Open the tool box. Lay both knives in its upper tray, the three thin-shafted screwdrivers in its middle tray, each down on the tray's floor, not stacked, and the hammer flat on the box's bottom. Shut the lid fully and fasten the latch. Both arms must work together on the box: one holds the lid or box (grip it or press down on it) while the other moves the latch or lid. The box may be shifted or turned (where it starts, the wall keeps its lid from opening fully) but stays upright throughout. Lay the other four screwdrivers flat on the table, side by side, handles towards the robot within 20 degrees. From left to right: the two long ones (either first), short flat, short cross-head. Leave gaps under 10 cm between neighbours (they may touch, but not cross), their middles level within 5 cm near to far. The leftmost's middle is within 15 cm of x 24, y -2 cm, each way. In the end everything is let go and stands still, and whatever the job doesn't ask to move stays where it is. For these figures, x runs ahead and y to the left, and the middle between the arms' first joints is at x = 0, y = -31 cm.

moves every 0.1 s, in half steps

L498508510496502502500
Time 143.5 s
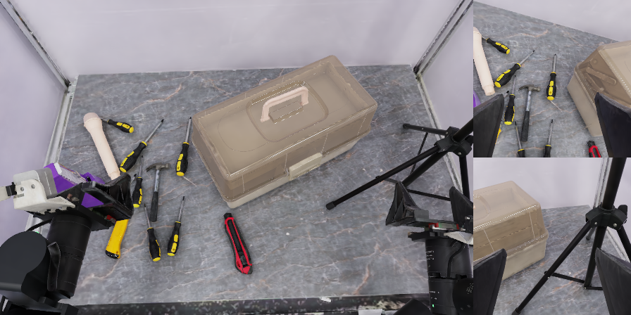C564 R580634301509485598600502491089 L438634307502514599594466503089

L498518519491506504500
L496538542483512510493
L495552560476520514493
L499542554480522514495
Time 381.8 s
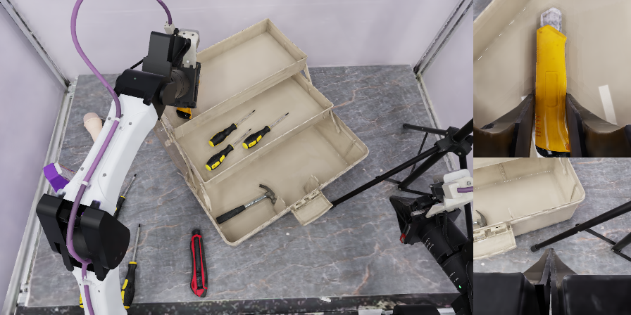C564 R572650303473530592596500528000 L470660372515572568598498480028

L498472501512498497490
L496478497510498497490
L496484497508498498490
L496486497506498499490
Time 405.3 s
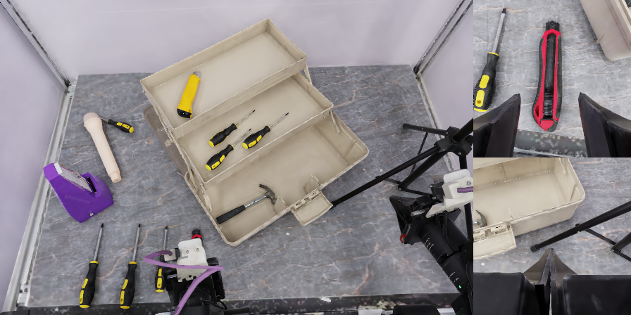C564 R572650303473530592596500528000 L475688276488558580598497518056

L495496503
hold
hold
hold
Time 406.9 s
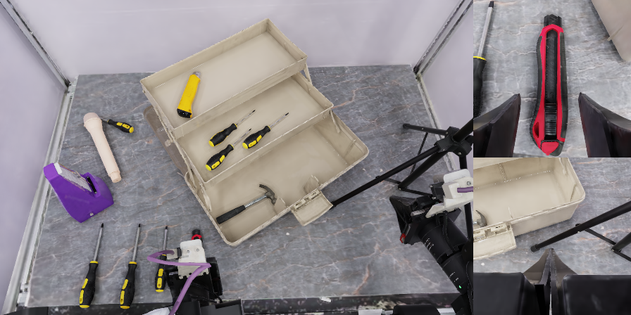C564 R572650303473530592596500528000 L474700279491557581599496514056

L498536514
L497532512
L496532511
L495530509
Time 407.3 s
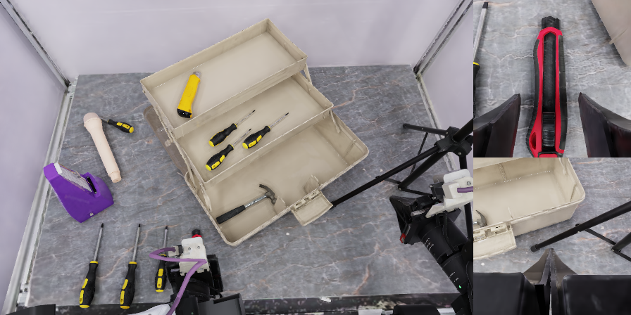C564 R572650303473530592596500528000 L474703281491557582599495514056

L495528507
L494526505
L495522503
L494522501
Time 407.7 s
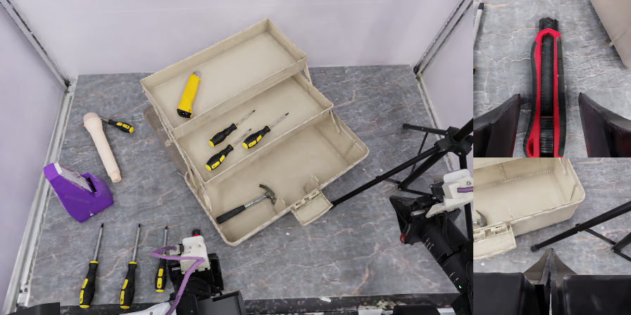C564 R572650303473530592596500528000 L475704282492557582599495514056

L493520499
L490520498
L488520499
L488520499
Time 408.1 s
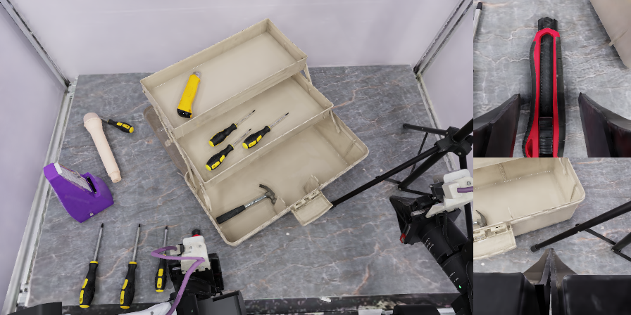C564 R572650303473530592596500528000 L474705282492557582599495513056

L490516498
L496510497498502501493
L503504496497502499493
L503504496497502499495
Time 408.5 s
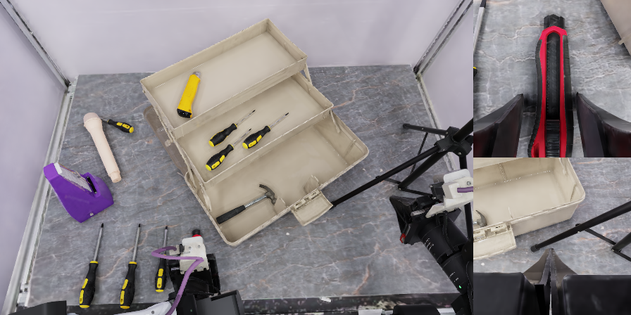C564 R572650303473530592596500528000 L473706282491557582599497513049

L504502498
hold
hold
L499500498499500498460
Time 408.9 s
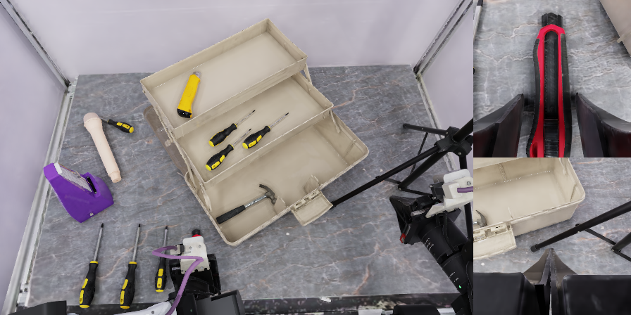C564 R572650303473530592596500528000 L474707282492558581599497513045

L500500500499500498460
L500498500500498500460
L497498499500498500465
L497498499500498500465
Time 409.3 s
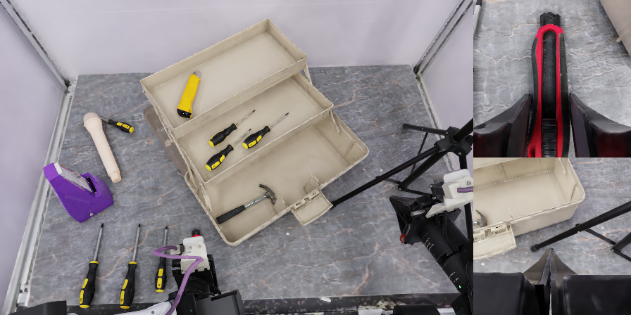C564 R572650303473530592596500528000 L474707282492558581599496513036

L498498501500500500465
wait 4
L496490497
L496480495
L490456494
L487436491
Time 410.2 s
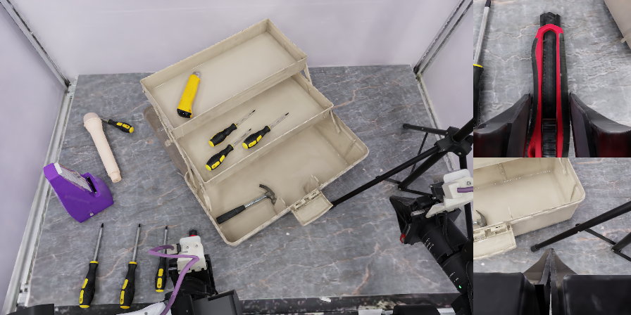C564 R572650303473530592596500528000 L471704281491558581599498513036

L480412492
L475396494
L464388495504502498490
L451388495503504501490
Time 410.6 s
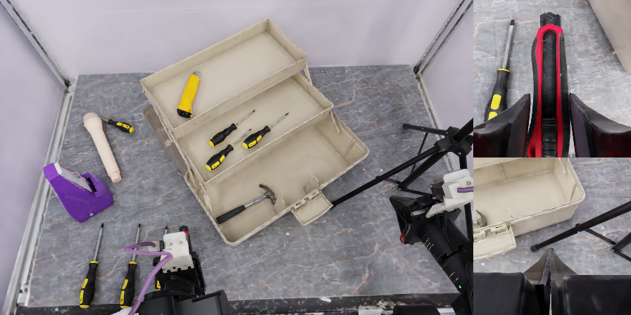C564 R572650303473530592596500528000 L468690280494558581599492513036

L452384501503508505490
L454376511502512508490
L469366524504516509490
L482358533504522509490
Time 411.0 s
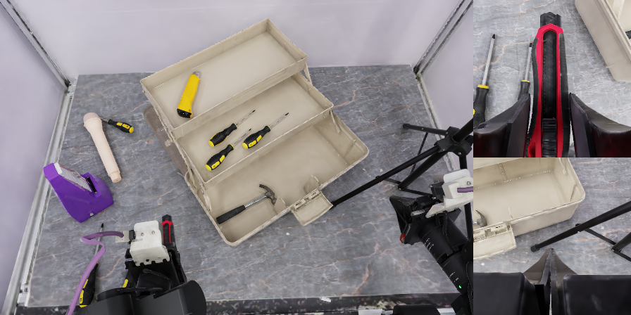C564 R572650303473530592596500528000 L461671282497556583599489511036

L494354538506528508490
L503348543507532505490
L510350544507536505490
L520344546509538500490
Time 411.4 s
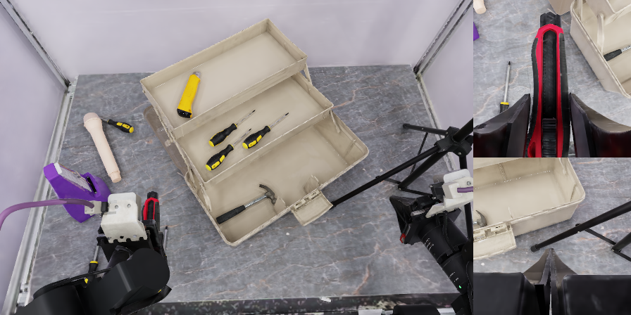C564 R572650303473530592596500528000 L457650288503555584599490503036

L534354561510540497490
L547366575512542497490
L557402588511540495490
L570424595514540493490
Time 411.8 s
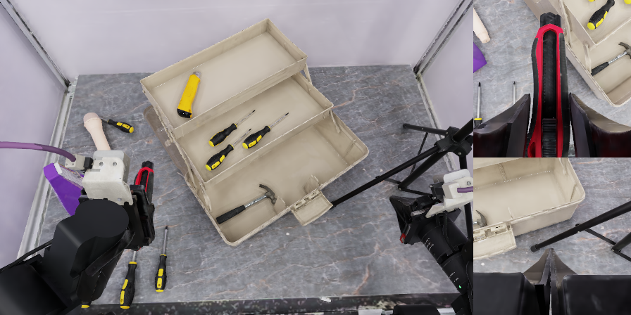C564 R572650303473530592596500528000 L457636297510556582599491494036

L575434597517540490490
L567436575520532486490
L565426580524530484490
L563422585527526483490
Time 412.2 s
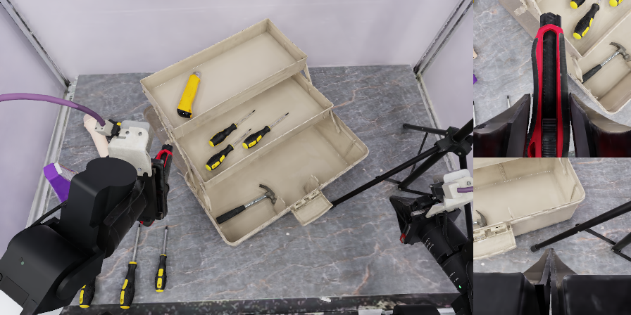C564 R572650303473530592596500528000 L463636306519559579598492483036

L563414603528526480490
L557422590527522483490
L557428592525522483490
L559424591528524484490
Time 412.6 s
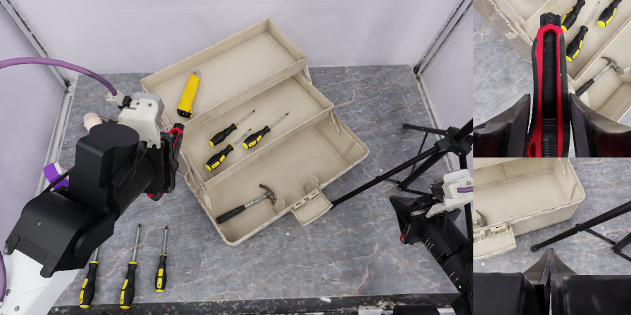C564 R572650303473530592596500528000 L467634317525558578597489477036

L561416604529524482490
L553422588528520484490
L551434589528518484490
L550440591527516487490
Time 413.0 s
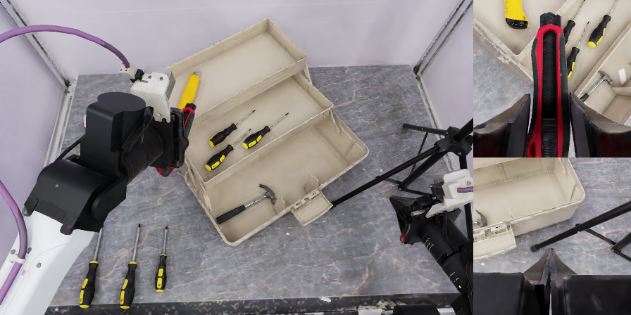C564 R572650303473530592596500528000 L471633327530557577595487472036

L549438598529514486490
L549446612527512487490
L547454613527512487490
L543452604527510487490
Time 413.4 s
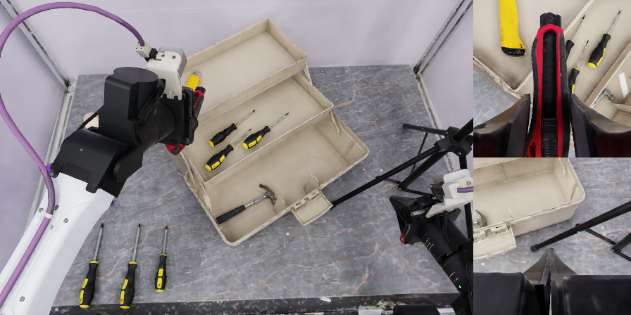C564 R572650303473530592596500528000 L475635340532556576594486470036

L545452607527510487490
L545452607528508489490
L544448605528508489490
L543454608528508489490
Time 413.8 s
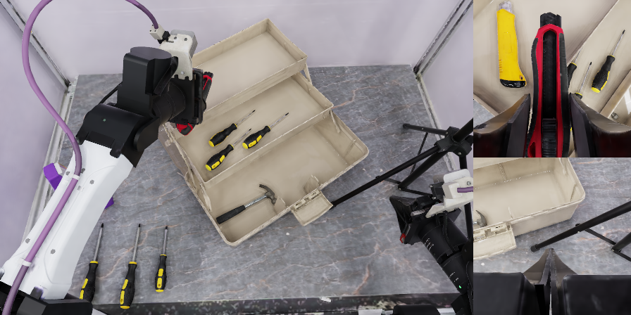C564 R572650303473530592596500528000 L479638352533556576594486470036

L541458609526508490490
L540454603526508490490
L541458605526508490490
L542460606526508490490
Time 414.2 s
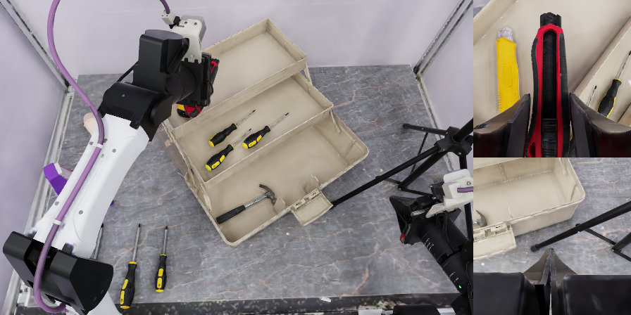C564 R572650303473530592596500528000 L482641365533556576594486470036

L539458596523508489490
L537472591520508491490
L534486581513508494490
L530502563505510497490
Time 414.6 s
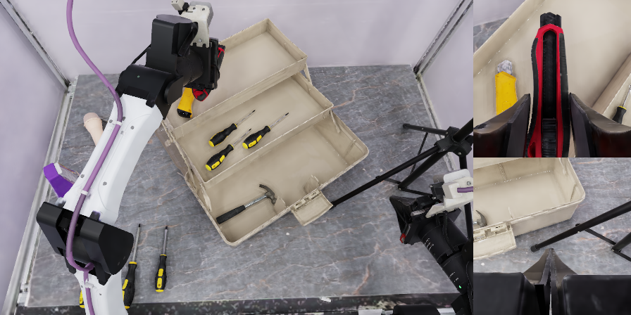C564 R572650303473530592596500528000 L485643377533554577594486469036

L528518549500510500490
L524530531494510501490
L520530524496510500490
L519508522501510497490
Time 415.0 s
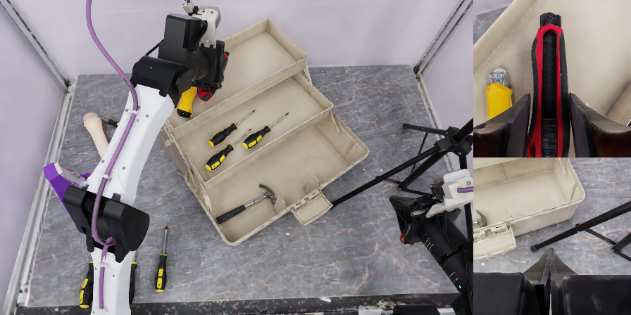C564 R572650303473530592596500528000 L486653380532562572594486470036

L518502518507510497490
L518492518513508494490
L518490520514508493490
L518486520516508492490
